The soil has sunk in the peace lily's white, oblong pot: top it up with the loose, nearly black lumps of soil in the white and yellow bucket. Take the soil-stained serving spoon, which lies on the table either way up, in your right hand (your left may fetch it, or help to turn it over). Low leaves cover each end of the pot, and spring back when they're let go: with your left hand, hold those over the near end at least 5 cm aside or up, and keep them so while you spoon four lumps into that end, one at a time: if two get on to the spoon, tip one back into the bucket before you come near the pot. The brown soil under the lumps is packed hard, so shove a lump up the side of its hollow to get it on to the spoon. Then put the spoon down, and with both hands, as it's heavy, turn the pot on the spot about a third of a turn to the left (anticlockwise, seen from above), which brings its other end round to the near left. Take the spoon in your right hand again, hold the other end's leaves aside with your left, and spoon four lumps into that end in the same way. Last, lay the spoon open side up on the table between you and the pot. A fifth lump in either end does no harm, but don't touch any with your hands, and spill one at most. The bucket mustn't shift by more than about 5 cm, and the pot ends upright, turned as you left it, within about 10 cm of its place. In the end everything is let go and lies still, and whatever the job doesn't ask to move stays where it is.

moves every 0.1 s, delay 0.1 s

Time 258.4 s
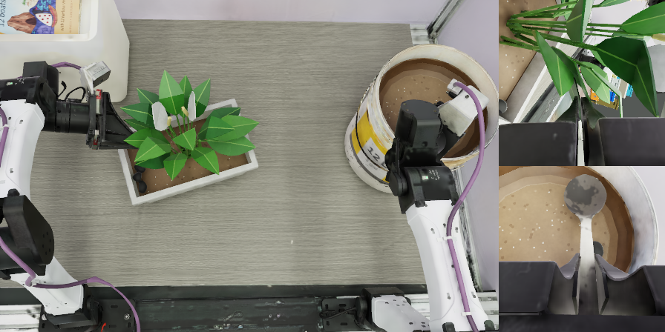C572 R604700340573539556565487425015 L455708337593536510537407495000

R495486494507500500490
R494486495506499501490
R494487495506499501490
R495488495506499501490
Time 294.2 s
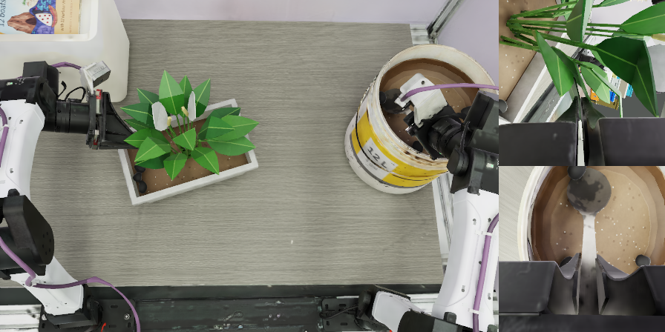C572 R592698344485568571572459555015 L455708337593536510537407495000

R487493502501497518490
R489494502502497522490
R490494502502497524490
R489495502503497525490
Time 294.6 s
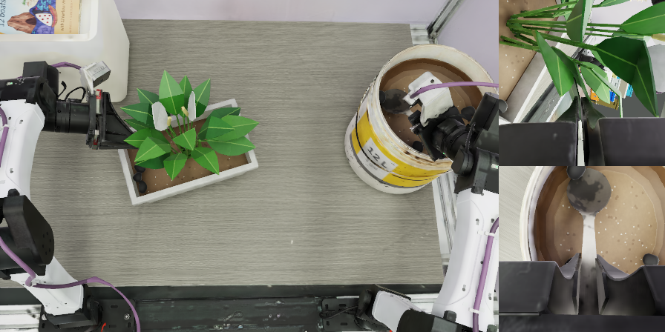C572 R593698343479566572579468552015 L455708337593536510537407495000

R489496502503497525490
R489497502502498526490
R491498502502499527490
R494498502502500528490
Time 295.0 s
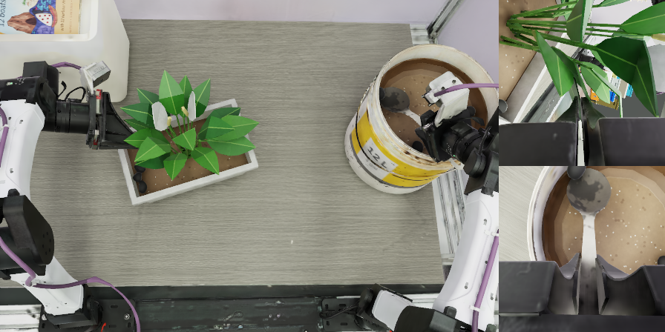C572 R592698343470561574585481550015 L455708337593536510537407495000

R494498503502500528490
R497496504504500526490
R499495504505500524490
R501495502507500519490
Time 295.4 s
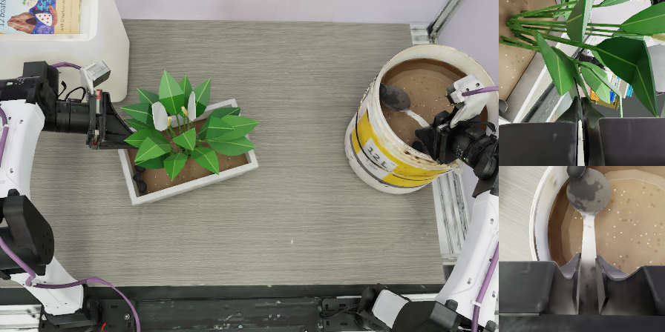C572 R592699342462552576589500545015 L455708337593536510537407495000

R501494499508500514490
R501493497509500509490
R501489495511500506490
R500487496509499504490
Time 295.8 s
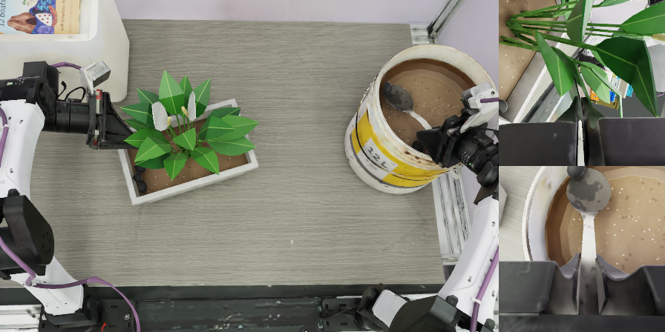C572 R594700342459545580591509541015 L455708337593536510537407495000

R499490498507498504490
R498492500504497503490
R497495501503497503490
R498495500503497503490
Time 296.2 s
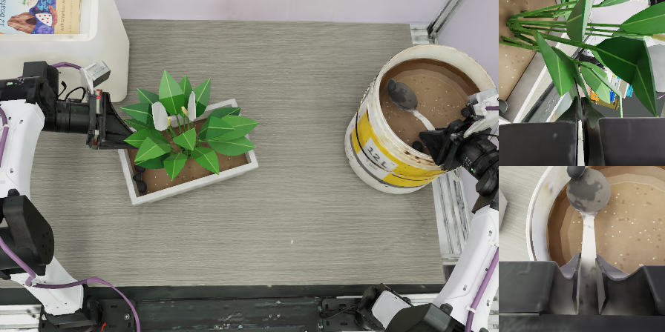C572 R594699341460541582591508540015 L455708337593536510537407495000

R498495500503497503490
R498496499502498502490
R499498500
hold
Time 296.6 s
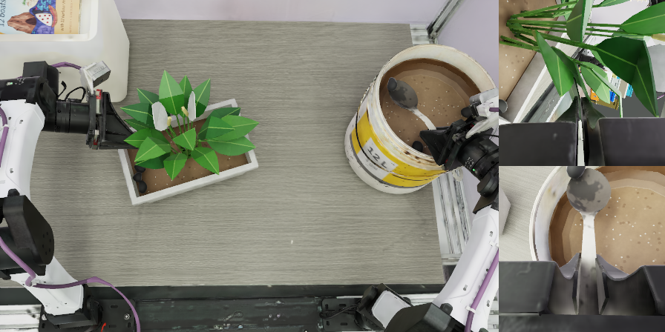C572 R594698341458538582590509542015 L455708337593536510537407495000

hold
hold
hold
hold
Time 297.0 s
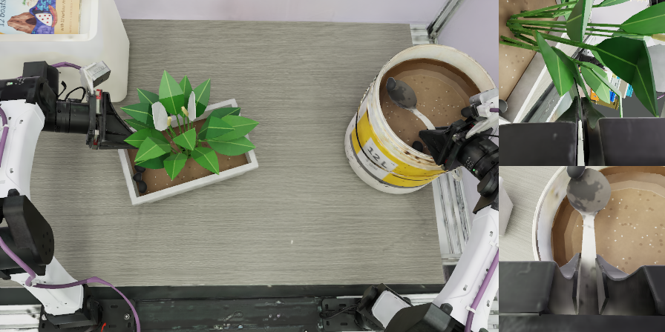C572 R594697341457537582590509543015 L455708337593536510537407495000

R500495500502501505490
R500490500504501510490
R500487499506501513490
R500484498507501513490
R499481497509501512490
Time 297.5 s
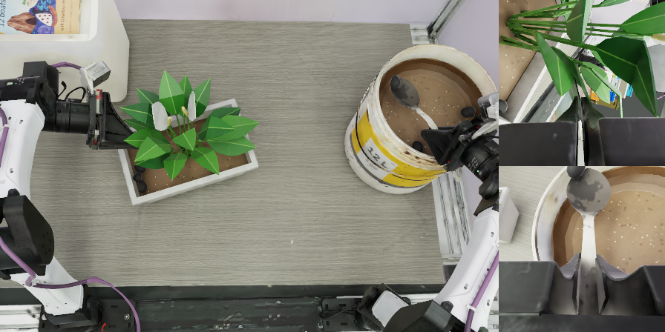C572 R595697341456532584590516541015 L455708337593536510537407495000

R499478497510501511490
R500477497511501511490
R501476498511501510490
R502482497510501509490
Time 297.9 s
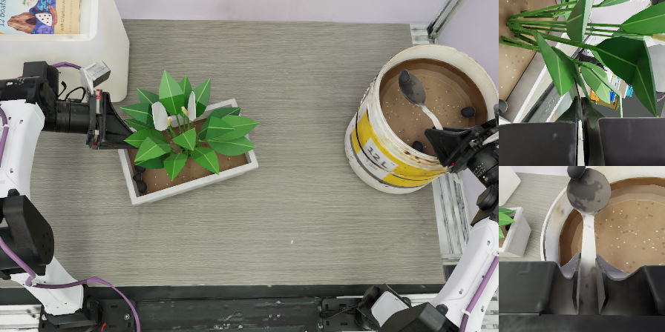C572 R595693340455520587588524540015 L455708337593536510537407495000

R502487496508502509490
R502491497506501506490
R501491498504501503490
R500490500504501500490
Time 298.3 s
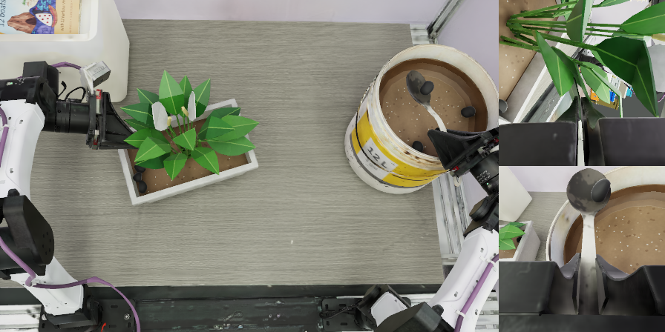C572 R596692339455510588586531541015 L455708337593536510537407495000

R500493500502501499490
R501496500
R501497500
R501497500
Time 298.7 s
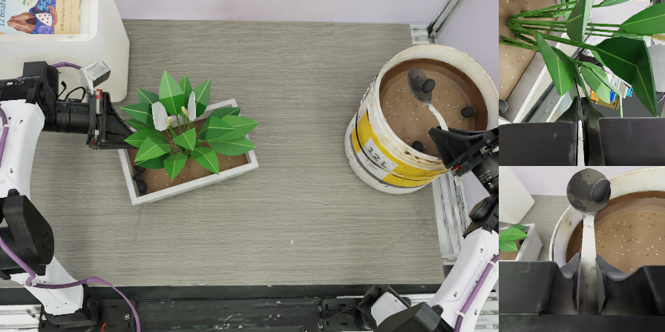C572 R596690339454509588586530542015 L455708337593536510537407495000

R501497500
R502498501
R502500501
R503500502
